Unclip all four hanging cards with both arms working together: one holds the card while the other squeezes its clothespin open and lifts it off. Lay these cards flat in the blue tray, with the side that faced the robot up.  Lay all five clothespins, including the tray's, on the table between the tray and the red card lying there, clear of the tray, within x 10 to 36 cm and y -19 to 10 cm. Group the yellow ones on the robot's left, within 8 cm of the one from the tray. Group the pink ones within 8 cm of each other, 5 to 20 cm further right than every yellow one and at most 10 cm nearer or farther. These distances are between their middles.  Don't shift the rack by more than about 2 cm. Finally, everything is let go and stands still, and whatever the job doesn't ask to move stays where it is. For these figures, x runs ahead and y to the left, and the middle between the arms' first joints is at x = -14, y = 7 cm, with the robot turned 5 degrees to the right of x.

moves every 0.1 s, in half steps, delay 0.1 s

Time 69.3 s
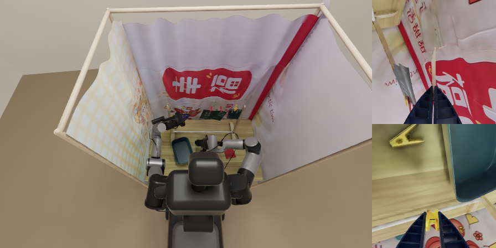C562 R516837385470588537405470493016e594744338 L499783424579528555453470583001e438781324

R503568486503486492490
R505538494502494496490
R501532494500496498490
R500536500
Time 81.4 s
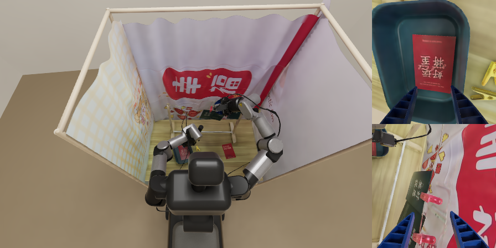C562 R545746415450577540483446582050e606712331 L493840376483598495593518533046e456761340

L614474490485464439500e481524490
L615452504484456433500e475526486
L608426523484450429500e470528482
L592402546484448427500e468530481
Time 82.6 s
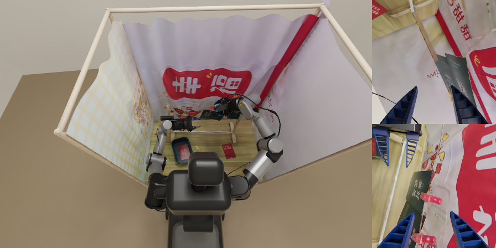C562 R545746415450577540483446582050e606712331 L518784409592529527484463592046e440776329

L458468530498484482500e491508489
L483490510499494494500e495504494
L496498502
hold
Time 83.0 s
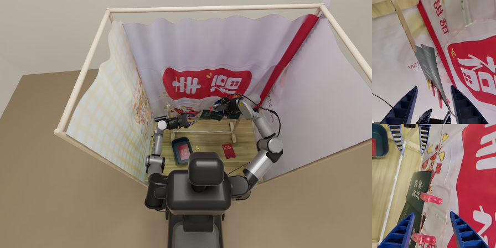C562 R545746415450577540483446582050e606712331 L511779415591520536472467590046e438778327

hold
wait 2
L510498505e505496506
L540500517500502498500e516482521
L569506528e529466536
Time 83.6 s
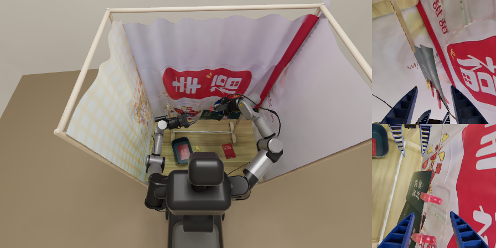C562 R545746415450577540483446582050e606712331 L513779416591519536472467590046e439776328

L577514535e538458541
L563518537498500502500e537458537
L538514527e526470524
L517506511e511488509
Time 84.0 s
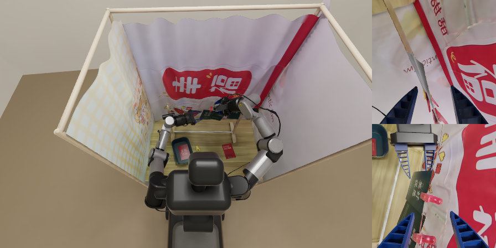C562 R545746415450577540483446582050e606712331 L525781423592519535472468590046e445769335

L504502502
hold
hold
hold
L502500500500498502460
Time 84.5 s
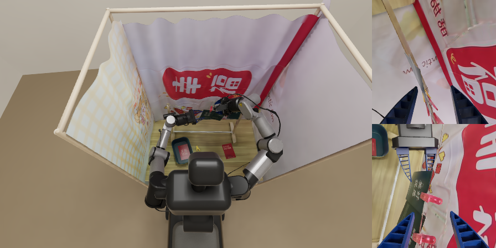C562 R545746415450577540483446582050e606712331 L527782424591520535472468590046e446768336

L502500500500498502460
L500502498500500500469
L498504500500500500489
hold
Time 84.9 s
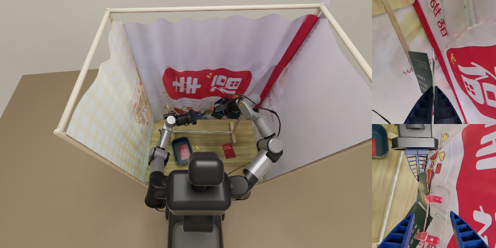C562 R545746415450577540483446582050e606712331 L527782424591520536472467590002e446768336

hold
hold
hold
hold
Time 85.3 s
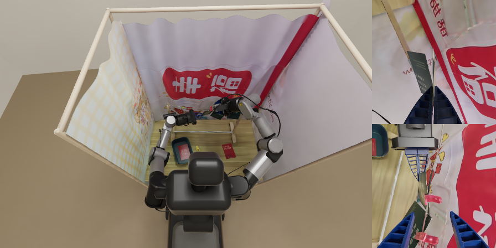C562 R545746415450577540483446582050e605712331 L527781424591520536472467590002e446768336

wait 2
R487516511494498499500
R477530518492494499500
R475534518492492499500
R487522511494496499500
R487516507
